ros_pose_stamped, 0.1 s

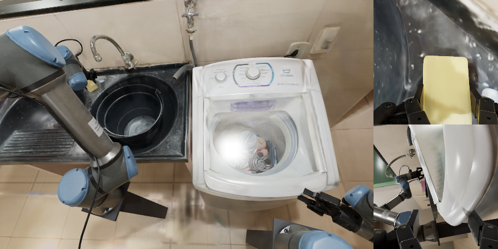R 191 -398 -9, 34 94 -8, -16 -3 -99, 61. L 549 748 22, 18 27 -95, 82 -57 0, 54. Camera -3 -102 821, 43 23 -87, 25 -96 -14
right_pose: {position: {x: 0.1906, y: -0.3981, z: -0.0093}, orientation: {x: -0.714, y: 0.179, z: -0.069, w: 0.673}}
right_gripper: {position: 0.0607}
left_pose: {position: {x: 0.5487, y: 0.7479, z: 0.0219}, orientation: {x: -0.874, y: -0.457, z: -0.145, w: 0.077}}
left_gripper: {position: 0.0538}

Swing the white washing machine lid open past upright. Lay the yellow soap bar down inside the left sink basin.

right_pose: {position: {x: 0.1898, y: -0.3984, z: 0.0180}, orientation: {x: -0.722, y: 0.200, z: -0.045, w: 0.661}}
right_gripper: {position: 0.0597}
left_pose: {position: {x: 0.5429, y: 0.7498, z: 0.0571}, orientation: {x: -0.875, y: -0.457, z: -0.144, w: 0.077}}
left_gripper: {position: 0.0133}
